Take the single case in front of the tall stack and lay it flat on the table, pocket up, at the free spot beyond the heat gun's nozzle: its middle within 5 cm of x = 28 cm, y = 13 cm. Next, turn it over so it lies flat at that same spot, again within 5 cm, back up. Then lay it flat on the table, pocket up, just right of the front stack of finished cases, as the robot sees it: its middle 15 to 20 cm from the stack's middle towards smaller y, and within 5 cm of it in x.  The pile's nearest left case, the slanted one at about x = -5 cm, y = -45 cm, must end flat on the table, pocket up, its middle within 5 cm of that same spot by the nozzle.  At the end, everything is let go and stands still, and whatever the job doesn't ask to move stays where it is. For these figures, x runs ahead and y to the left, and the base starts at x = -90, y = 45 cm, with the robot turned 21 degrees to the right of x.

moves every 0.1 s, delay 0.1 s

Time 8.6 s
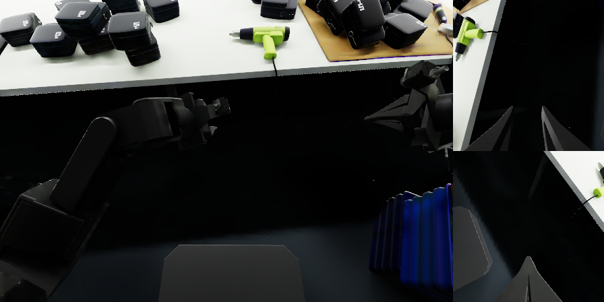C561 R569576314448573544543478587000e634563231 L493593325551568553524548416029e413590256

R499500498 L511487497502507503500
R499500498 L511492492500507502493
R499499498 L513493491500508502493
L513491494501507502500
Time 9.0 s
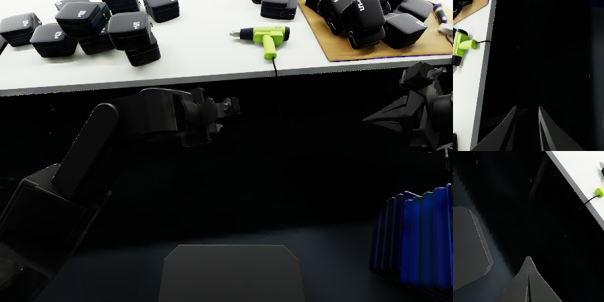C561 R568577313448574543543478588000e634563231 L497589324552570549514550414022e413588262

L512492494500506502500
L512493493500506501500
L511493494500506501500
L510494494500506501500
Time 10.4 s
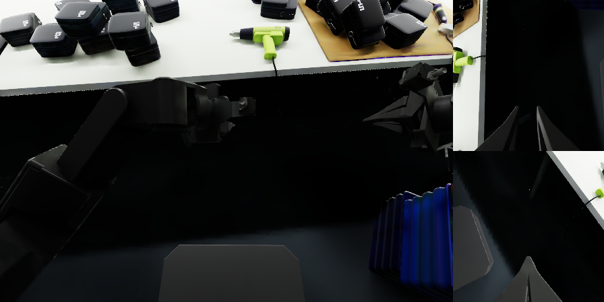C561 R568577313448574543542478588000e634563231 L503586321555572543502550413020e414583270

hold
Le491488507
Le483478513
L497498500e479471516
L500498499e481470516
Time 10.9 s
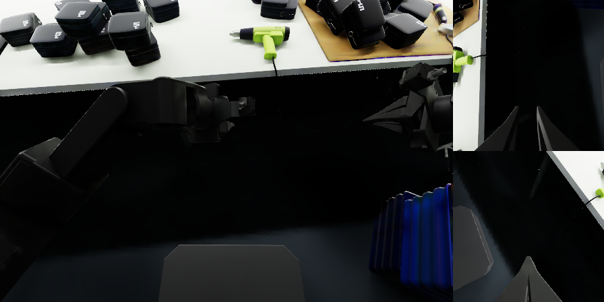C561 R568577313448574543542478588000e634563231 L503586321555572543502550413020e410578273

L502500498e482467518
Le480462519
L497500500e481459519
L497500501e484461518
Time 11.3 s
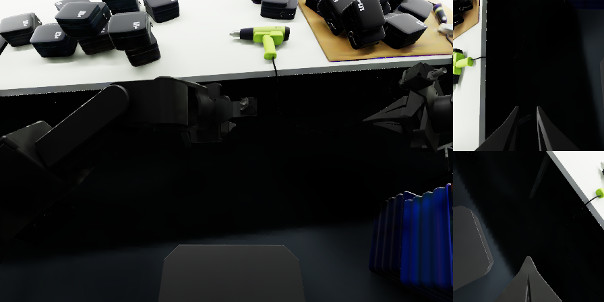C561 R568577313448574543542478588000e634563231 L504585321556572542501550414020e405569279

hold
hold
hold
hold
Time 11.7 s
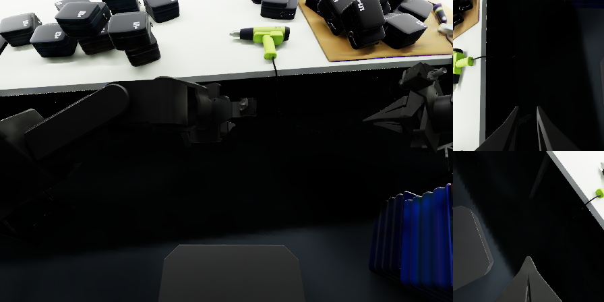C561 R568577313448574543542479588000e634563231 L503585321555572542501550414020e402563282

L499498501
hold
hold
B505499501
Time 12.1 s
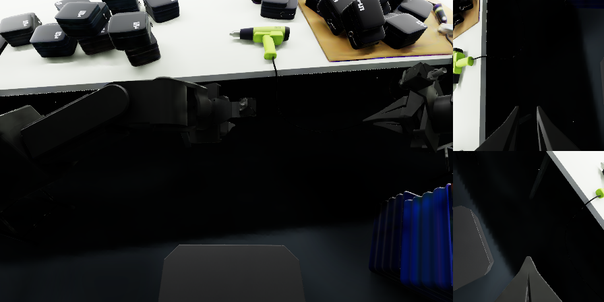C561 R568577313448574543542479588000e634563231 L503585321555572543501550414020e401561283

B510498502
B514497502
B518495502
B520494502
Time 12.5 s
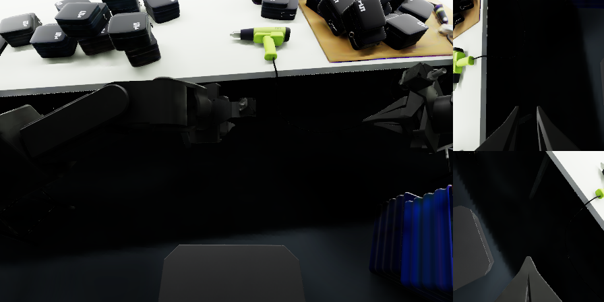C560 R569578313448574543543479588000e634564231 L504587321555572543501550414020e402563283

B520494502
B520494502
B520494502
B520494502
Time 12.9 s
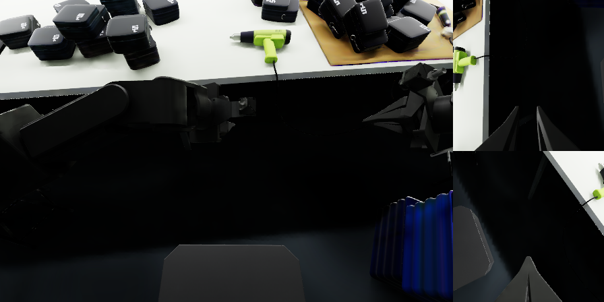C560 R570578312449574544544479587000e635564229 L505587321556571542500550414020e403562285

B520494503
B520494502
B520494502
B520494502
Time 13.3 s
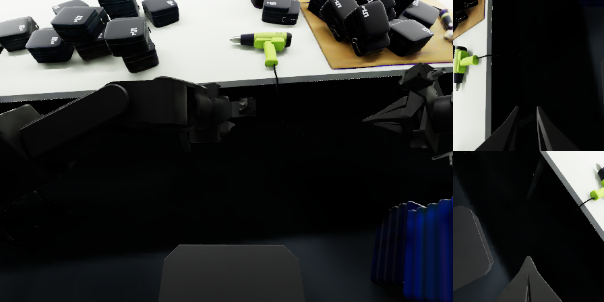C561 R571581312448574543543479588000e637567230 L506589320555571543501550414020e404565282

B520494503
B520494503
B520494502
B520494502
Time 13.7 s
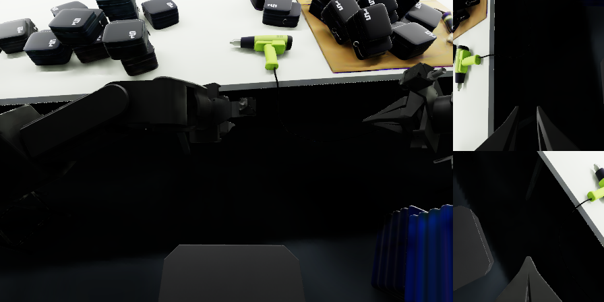C560 R568582313448574543542479588000e635569231 L503591321555571543502550414020e401567282

B520494502
B520494502
B520494503
B520493503
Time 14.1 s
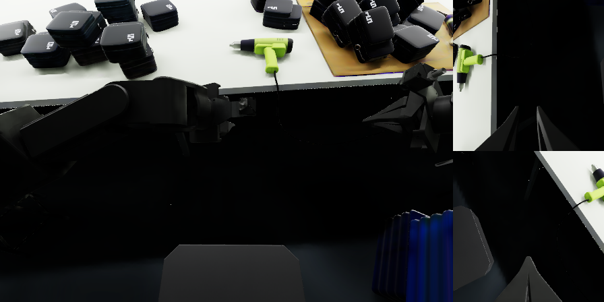C561 R569581314448574543543479588000e635567232 L504589322555571543501550414020e402565284

B520493502
B520493502
B520494502
B520494502
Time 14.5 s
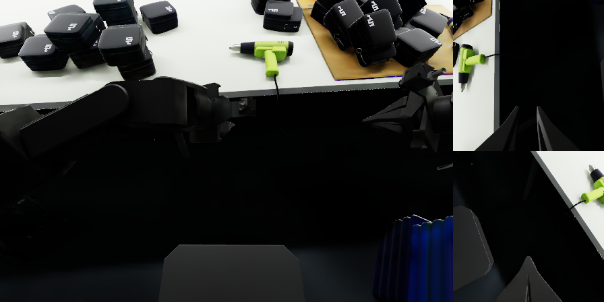C560 R568579309448574543543479588000e633565227 L503588317556571542501550414020e401563280

B520494503
B520494503
B520494502
B520494502
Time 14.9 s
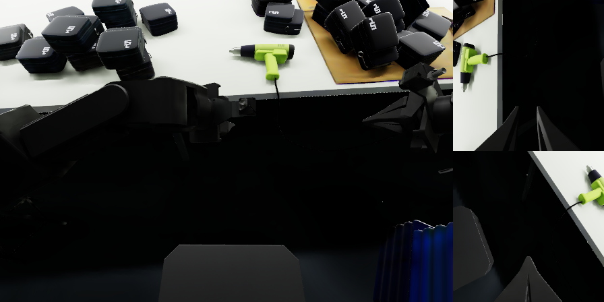C560 R568580311448574543543479588000e634566230 L503589320556571542501550414020e401564282

B520494502
B520494502
B520494502
B520494503
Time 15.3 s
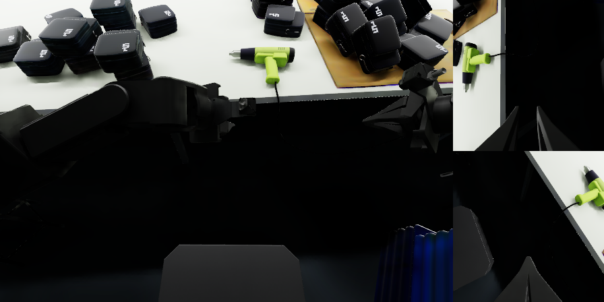C560 R571578313447574542541479588000e638565232 L506587321555571543503550414020e405562281

B520494503
B520494502
B520494502
B520494502
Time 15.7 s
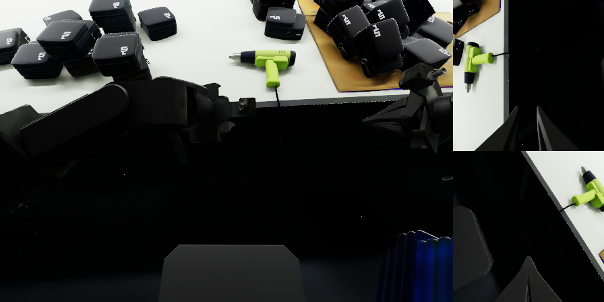C561 R569582312448574543542479588000e635568230 L504590320555571543502550414020e402566282

B520494502
B520494503
B520493503
B520493502
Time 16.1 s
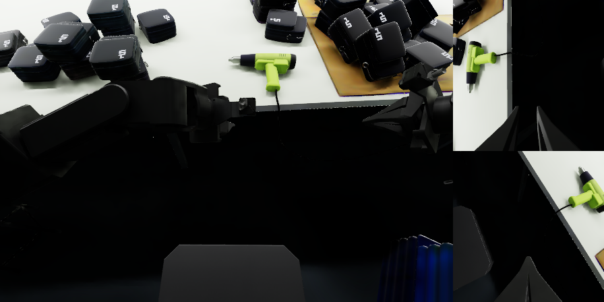C561 R572578314448574543543479588000e637564232 L507587323556571542501550414020e404562285

B520493502
B520494502
B520494502
B520494503
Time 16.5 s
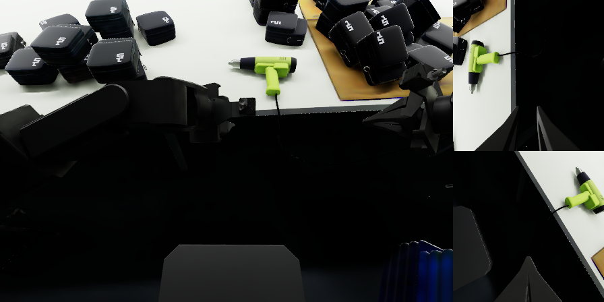C560 R568579313448574543542479588000e633565231 L503588321555571543502550414020e400563283

B520494503
B520494502
B520494502
B520494502
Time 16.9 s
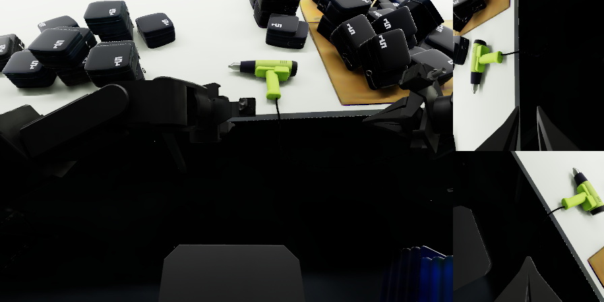C561 R563581313448574543542479588000e629567232 L498590321555571543502550414020e396565282

B520494502
B520494502
B520494503
B520494503
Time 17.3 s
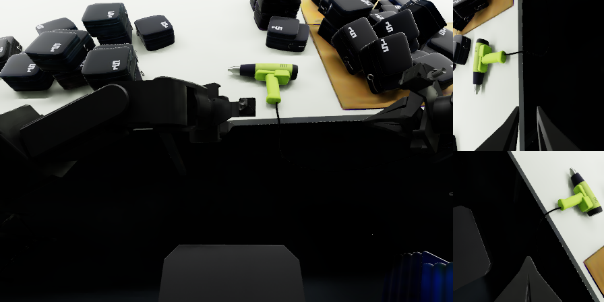C561 R571577309448574543542479588000e637563228 L506585318555571543502550414020e404561279

B520494502
B520494502
B520493502
B520493502
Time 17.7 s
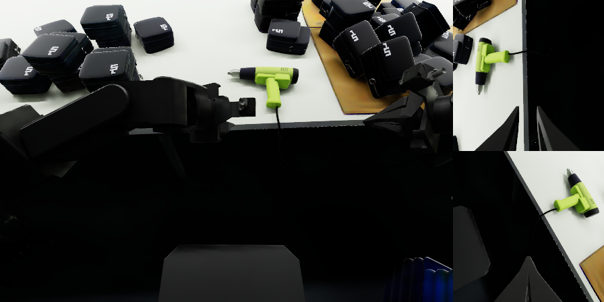C560 R565577312448574543543479588000e630563230 L500585321556571542501550414020e398561283

B520493502
B520494503
B520494503
B520494503
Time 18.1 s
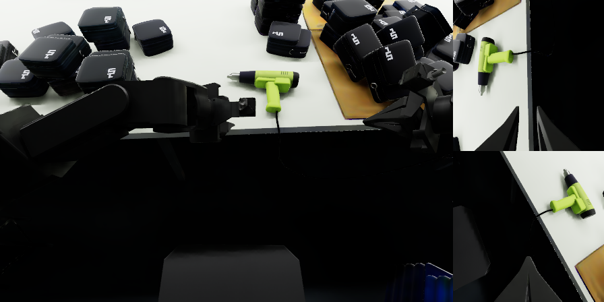C560 R564581312448574542541479588000e631567231 L499590319555571543502550414020e397565280

B520494502
B520494502
B520494502
B519494502
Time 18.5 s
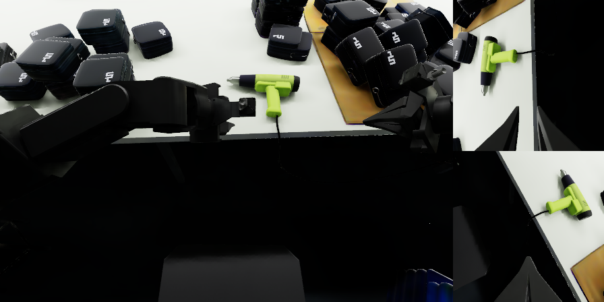C560 R565580313448574543542479588000e631566232 L501588321555571543502550414020e398564283

B519494502
B519494503
B520494503
B520494502
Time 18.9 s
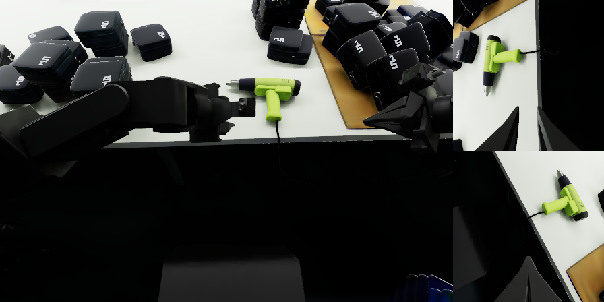C560 R569579312448574544543479587000e634565229 L504587321556571542501550414020e402563284

B520494502
B520493502
B520493503
B520493503
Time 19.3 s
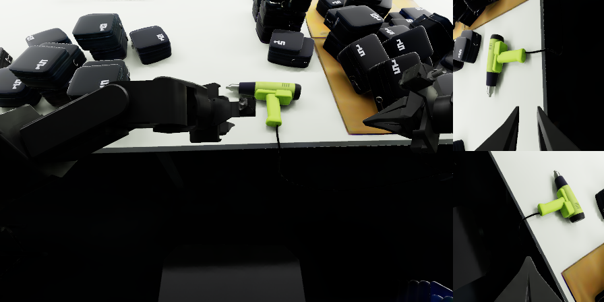C560 R569581311448574543542479588000e635568230 L504590319555571543502550414020e402566281

B520494502
B520494502
B520494502
B520494502
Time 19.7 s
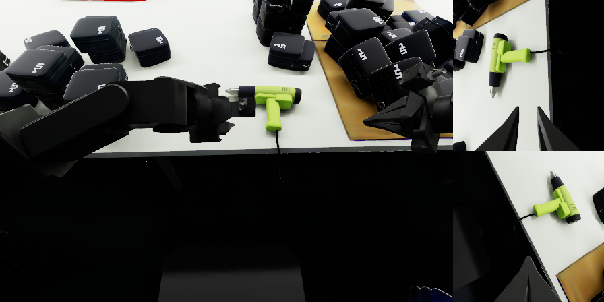C560 R572584313447574542541479589000e639570232 L507593321555571543503550414020e405568281

B520494502
B520494503
B520494503
B520494502
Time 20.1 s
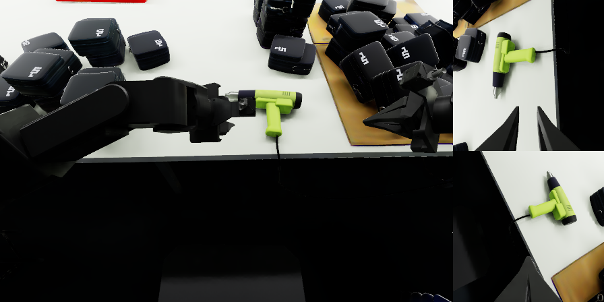C560 R567580313448574543542479588000e633566232 L502588321555571543502550414020e400564282

B520494502
B520493502
B520493502
B520493502
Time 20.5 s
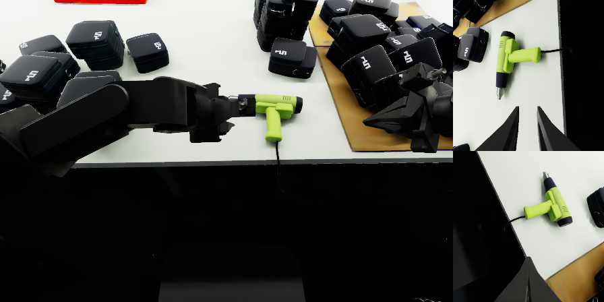C560 R569580315447574542541479588000e636566234 L504588322555571543503550414020e402564283

B520494503
B520494503
B520494502
B520494502
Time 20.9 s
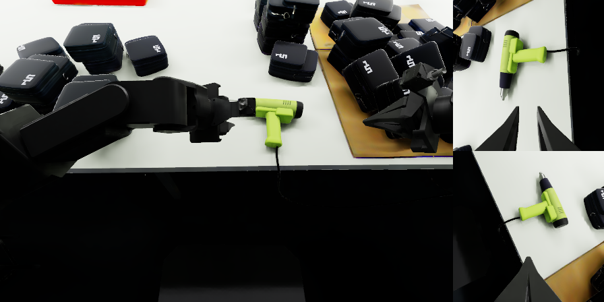C560 R568582311448574543542479588000e634568230 L503591319555571543502550414020e401566280

B520494502
B520494502
B520494503
B520494503
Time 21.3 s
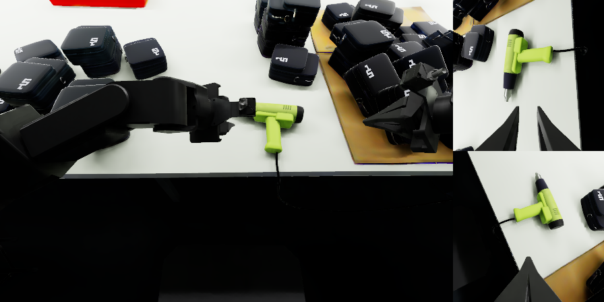C561 R567585313447574542541479588000e634571233 L502593321555571543503550414020e400569282

B519494502
B519494502
B519493502
B520493502
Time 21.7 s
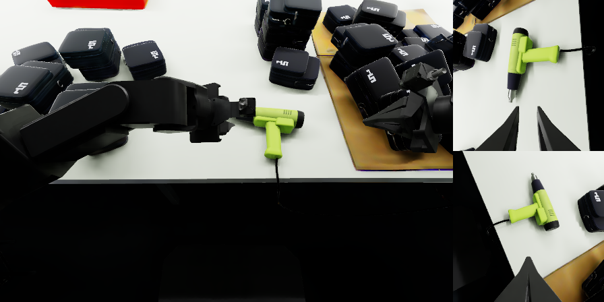C560 R568580314448574543542479588000e634566233 L503588322555571543502550414020e401564283

B520493503
B520494503
B520494502
B520494502
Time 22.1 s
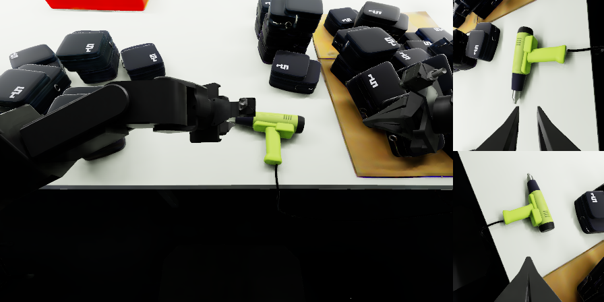C560 R567578314448574543542479588000e633564233 L502587321555571543502550414020e400562282

B520494502
B520494502
B520494503
B520494503
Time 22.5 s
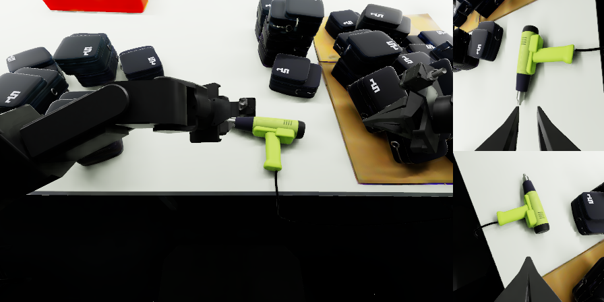C560 R571580313448574543542479588000e637566232 L506589321555571543502550414020e404564283

B520494503
B520494502
B520493502
B520493502
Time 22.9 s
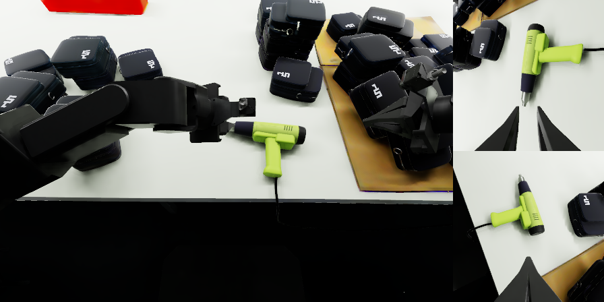C560 R568580313448574543542479588000e635566232 L503589321555571543502550414020e402564282

B520493502
B520494502
B520494502
B520494502
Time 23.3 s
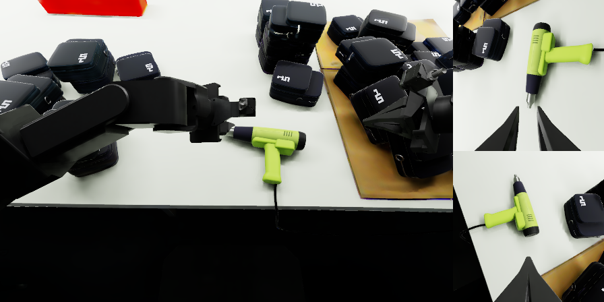C560 R571580316448574543543479588000e637566235 L506588325556571543501550414020e404564287

B520494503
B520494503
B519494502
B519494502
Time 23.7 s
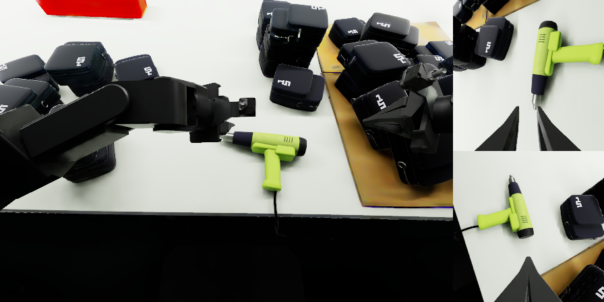C560 R572580310448574543543479588000e637566229 L507588319556571542501550414020e404564281

B519494502
B520493503
B520493503
B520493503
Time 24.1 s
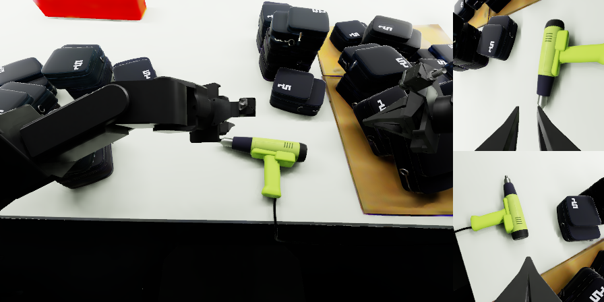C560 R563578316448574543543479588000e628564234 L498587324556571542501550414020e396562286

B520494502
B520494502
B520494502
B520494502
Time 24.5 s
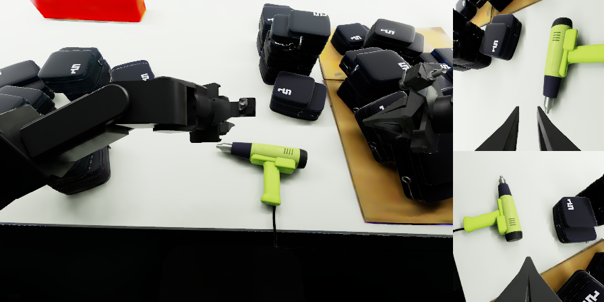C560 R567583316448574543542479588000e633569235 L502591324555571543502550414020e400567286

B520494502
B520494502
B520494502
B520493503
